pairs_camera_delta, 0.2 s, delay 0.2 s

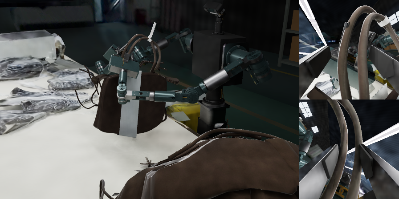R -107 -279 1786, 59 -45 -67, -75 -63 -23, 35. L -130 -246 1782, 1 -69 72, 94 25 23, 70. Camera 894, 0 -94 -34

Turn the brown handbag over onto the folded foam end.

R: position x=+0 y=+0 z=+0 rotation rx=+0.1 ry=+0.2 rz=+0.0 grip=-35 | L: position x=+4 y=+0 z=+2 rotation rx=+0.0 ry=-0.3 rz=+1.4 grip=-67
